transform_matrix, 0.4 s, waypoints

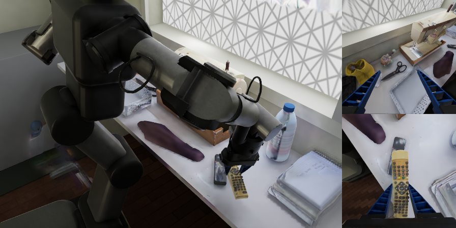R 286 -385 86, 3 25 -97, 93 -37 -7, 41. L 247 402 262, 74 -34 -57, -41 -91 2, 101. Camera -269 -942 863, 40 71 -58, 87 -49 0
right matrix: 0.372 0.928 0.027 0.286 0.897 -0.367 0.246 -0.385 0.238 -0.067 -0.969 0.086; gripper: 0.041
left matrix: 0.530 -0.407 0.744 0.247 -0.218 -0.913 -0.344 0.402 0.819 0.021 -0.573 0.262; gripper: 0.101

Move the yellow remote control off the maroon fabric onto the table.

right matrix: 0.366 0.930 0.027 0.301 0.903 -0.362 0.230 -0.462 0.224 -0.060 -0.973 0.056; gripper: 0.000
